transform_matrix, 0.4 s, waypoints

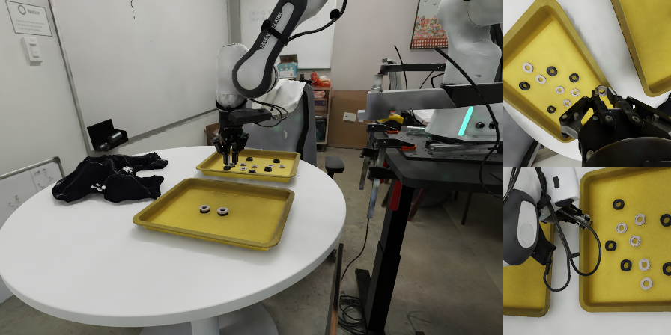R 651 102 57, 4 1 -100, 59 81 3, 23. Camera 403 872 342, 21 -91 -36, -97 -22 -1
matrix: -0.805 0.592 0.040 0.651 0.593 0.805 0.009 0.102 -0.027 0.031 -0.999 0.057; gripper: 0.023

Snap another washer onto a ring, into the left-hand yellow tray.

matrix: -0.793 0.609 0.007 0.637 0.609 0.793 -0.007 0.097 -0.010 -0.001 -1.000 0.066; gripper: 0.000
